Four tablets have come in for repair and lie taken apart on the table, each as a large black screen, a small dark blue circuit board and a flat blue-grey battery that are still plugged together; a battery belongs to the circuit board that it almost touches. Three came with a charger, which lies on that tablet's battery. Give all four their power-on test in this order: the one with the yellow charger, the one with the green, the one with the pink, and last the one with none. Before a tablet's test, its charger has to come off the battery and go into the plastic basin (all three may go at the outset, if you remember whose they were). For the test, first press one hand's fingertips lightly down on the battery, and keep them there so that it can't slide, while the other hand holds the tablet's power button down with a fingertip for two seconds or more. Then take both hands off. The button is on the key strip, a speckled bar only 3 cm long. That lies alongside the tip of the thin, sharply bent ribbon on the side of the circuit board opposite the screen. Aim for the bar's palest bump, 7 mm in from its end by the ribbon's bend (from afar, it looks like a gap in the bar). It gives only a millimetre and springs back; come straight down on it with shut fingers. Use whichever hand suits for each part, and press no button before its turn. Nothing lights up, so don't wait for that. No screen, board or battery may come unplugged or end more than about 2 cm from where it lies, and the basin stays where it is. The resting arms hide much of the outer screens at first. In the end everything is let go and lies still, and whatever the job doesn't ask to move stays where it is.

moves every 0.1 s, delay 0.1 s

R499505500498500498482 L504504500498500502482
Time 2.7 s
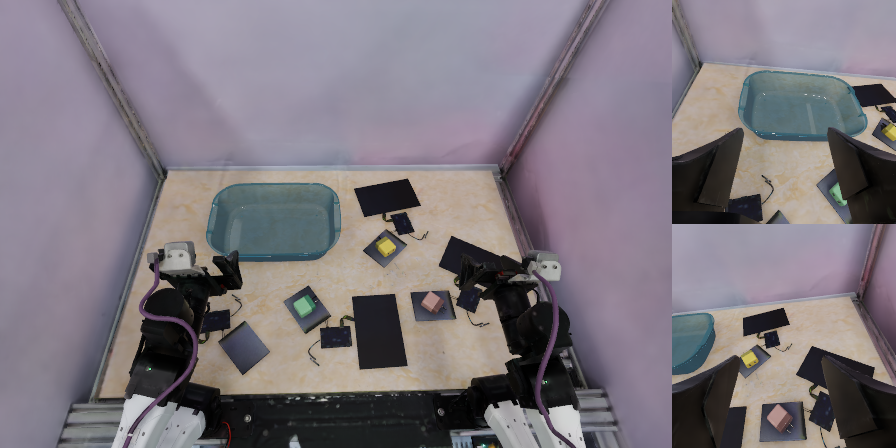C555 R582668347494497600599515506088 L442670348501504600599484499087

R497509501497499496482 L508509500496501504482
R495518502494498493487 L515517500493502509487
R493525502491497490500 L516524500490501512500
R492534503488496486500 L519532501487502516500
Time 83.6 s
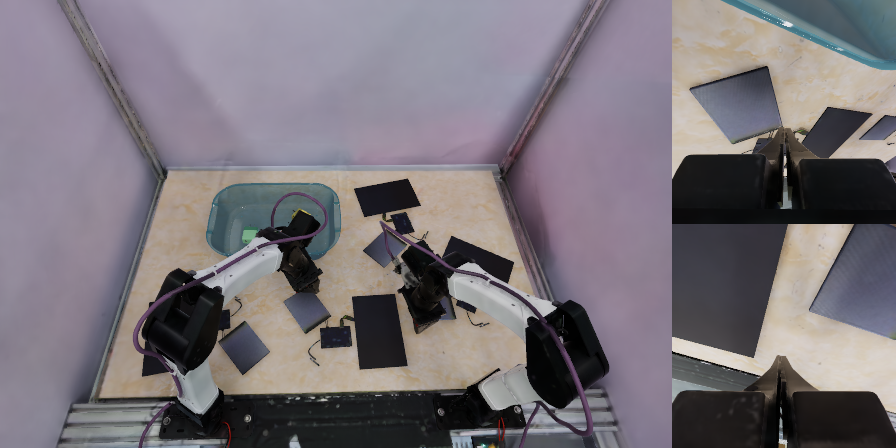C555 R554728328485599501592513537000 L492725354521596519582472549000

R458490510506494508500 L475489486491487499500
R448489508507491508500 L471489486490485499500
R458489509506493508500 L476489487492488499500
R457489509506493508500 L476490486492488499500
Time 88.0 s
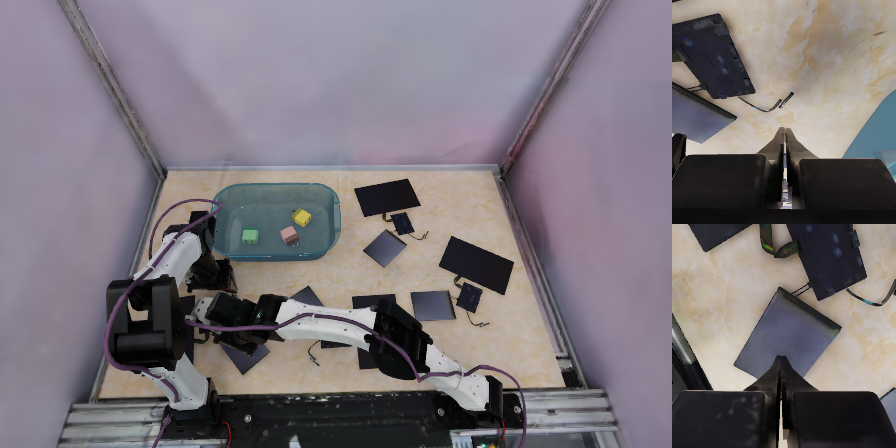C555 R447732319450586510525504597000 L438729353501600498497502600000

R491485507504499504500
R492485507504499504500
R492485507504499504500
R492486506504499503500
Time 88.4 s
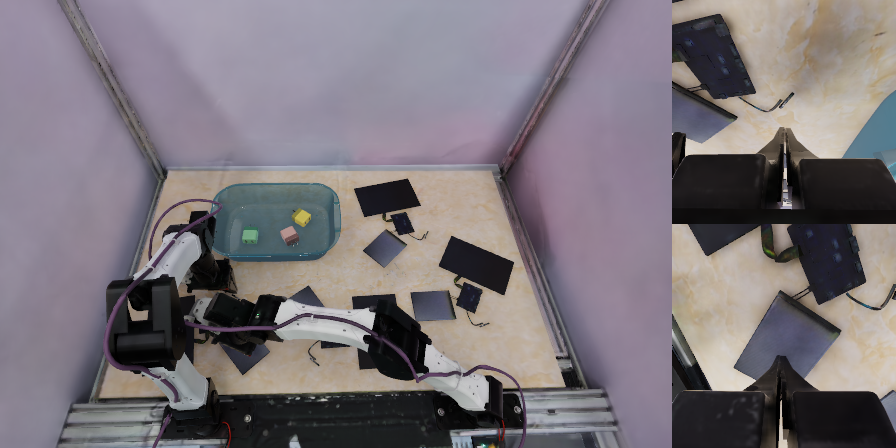C555 R447731319449585511525503597000 L438729353501600498497502600000

R494490505503499503500
R497494503
hold
R501502500
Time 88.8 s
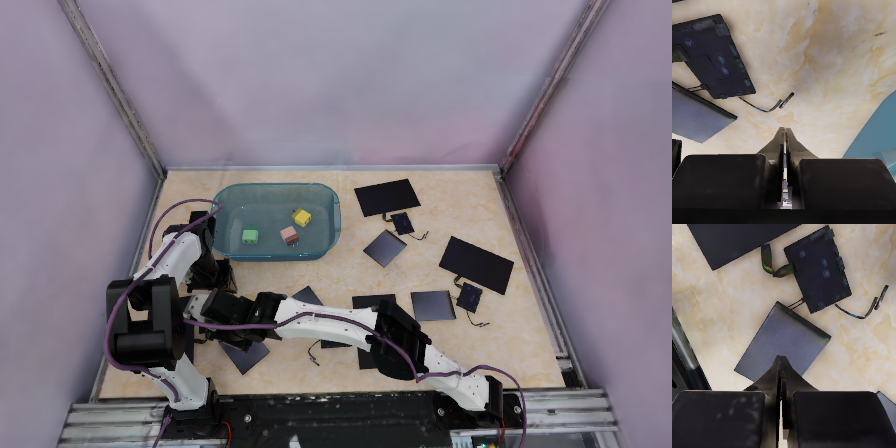C555 R445728321446583513524500597000 L438729353501600498497502600000

R501502500
R501502500
R501502500
R501502499
hold
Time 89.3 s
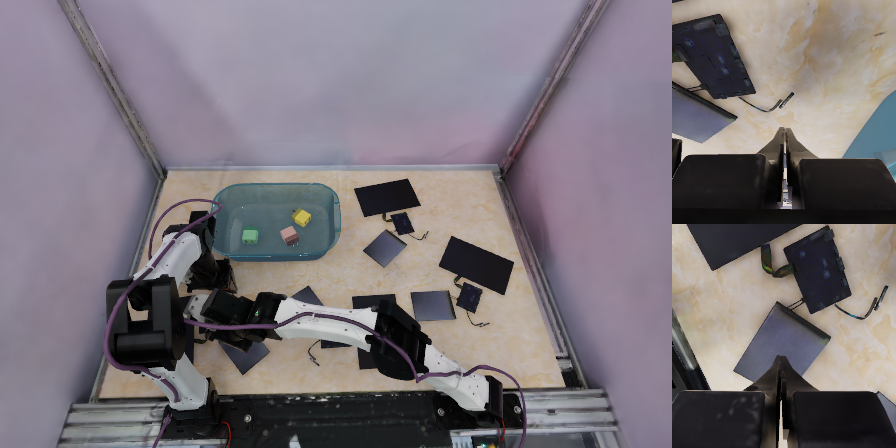C555 R445728321446583513523500597000 L438728353501600498497502600000

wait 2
R499498500
R500498500
R500498500
hold
R500498500
R500498500
R500498500
R500498500
R500506500 L502504499
R500513500 L503506498
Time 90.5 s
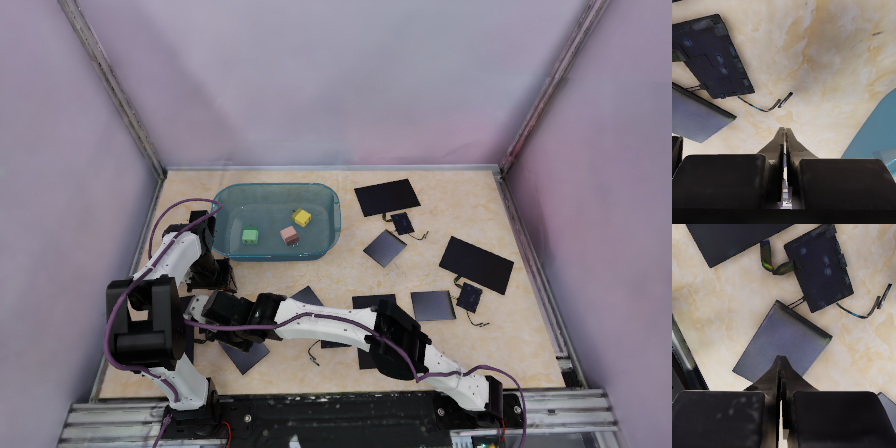C555 R445729321447584513523500597000 L438728354501600499497501600000

R500514500 L503507498
R498511501 L505511495
R496508502 L507515493
R496506501 L506514492
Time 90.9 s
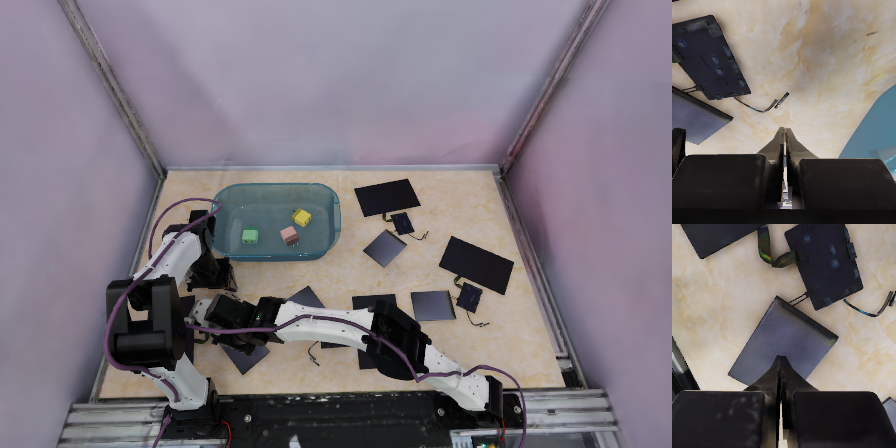C555 R446733320447584513523500597000 L438729354500600500496500600000

R498508501500500500500 L506514493
R499508501 L505514495
R499508501499500499500 L505515494
R500510500 L505515493
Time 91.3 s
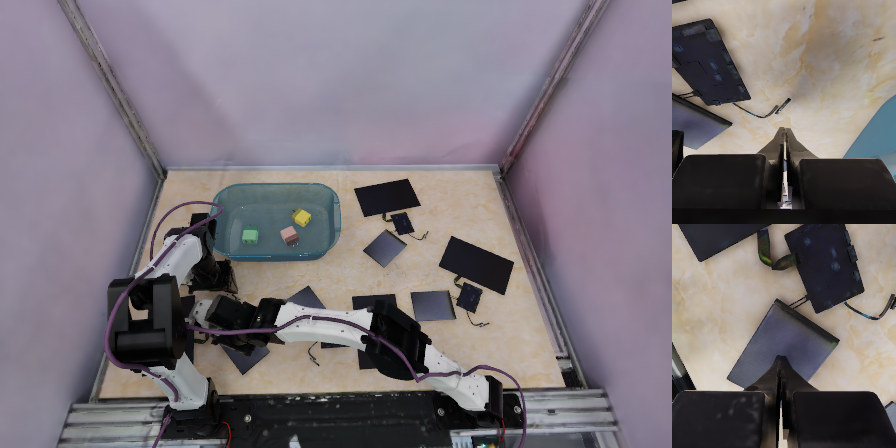C555 R445734320447584513523500597000 L438731354500600500496500600000

R500512500 L505513493
R501513500499500498500 L505511494
R501514500 L505510494
R502515500499500497500 L505510493
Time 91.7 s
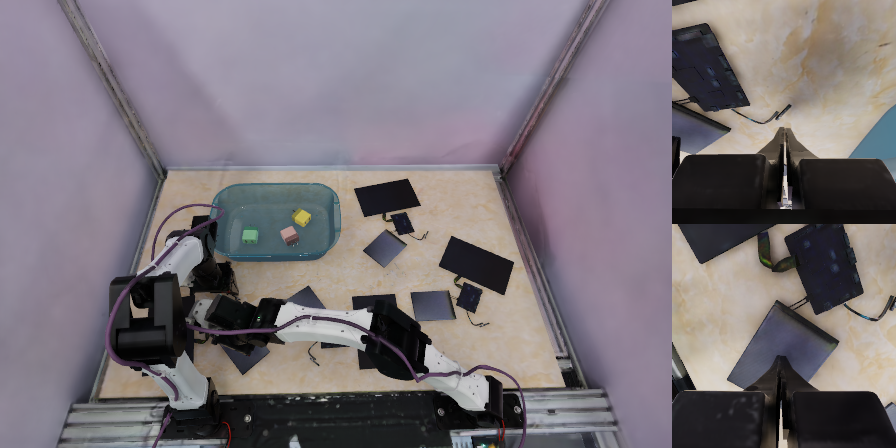C555 R445734321446583513523500597000 L438733354500600500496500600000

R502516500499500497500 L505510492
R502517500499500497500 L505509492
R502517500499500497500 L505508492
R502517500499500497500 L505508493
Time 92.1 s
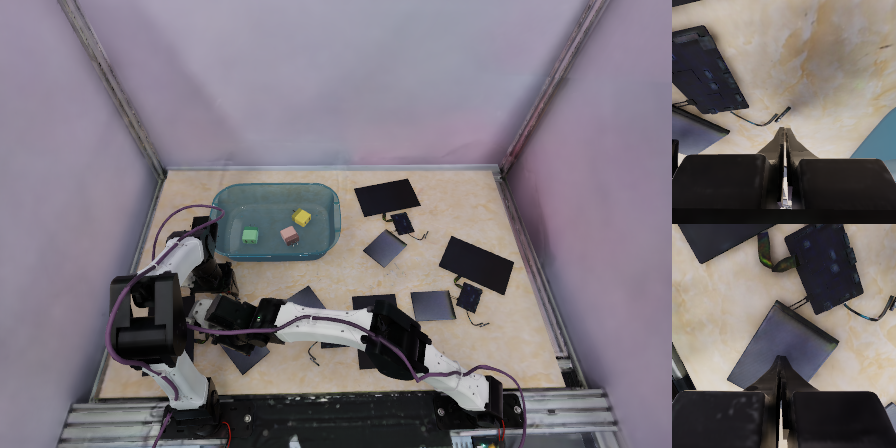C555 R445734321446583513523500597000 L438734354500600500496500600000

R502517500499500497500 L505507492
R502517499499500497500 L505507492
R502516500499500497500 L505506493
R501510500 L503503496
